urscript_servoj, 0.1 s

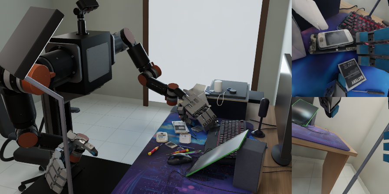R joints 87 -102 46 58 -95 -129 -3, 277 -485 104, 93 0 -36, 12 94 31, 141, tips -102 -34 149, -164 -200 127, -135 -219 125, -105 -237 123. L joints -121 -88 -61 52 -96 -18 -63, 613 186 20, 26 47 -85, 95 -28 13, 48, tips -100 61 138, -106 127 140, -76 137 136, -46 147 129. Camera 847 -1352 754, -32 88 -34, 94 34 0
servoj([1.5158, -1.7776, 0.8116, 1.0123, -1.6604, -2.2561, -0.0463]) # right
rq_move(1) # right
set_thumb([-0.102, -0.034, 0.149]) # right
set_index([-0.164, -0.200, 0.127]) # right
set_middle([-0.135, -0.219, 0.125]) # right
set_ring([-0.105, -0.237, 0.123]) # right
servoj([-2.1062, -1.5323, -1.0618, 0.9096, -1.6675, -0.3091, -1.1056]) # left
rq_move(171) # left
set_thumb([-0.100, 0.061, 0.138]) # left
set_index([-0.106, 0.127, 0.140]) # left
set_middle([-0.076, 0.137, 0.136]) # left
set_ring([-0.046, 0.147, 0.129]) # left

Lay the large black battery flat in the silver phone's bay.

set_index([-0.164, -0.201, 0.127]) # right
servoj([-2.1118, -1.5295, -1.0545, 0.9067, -1.6620, -0.3084, -1.1153]) # left
rq_move(170) # left
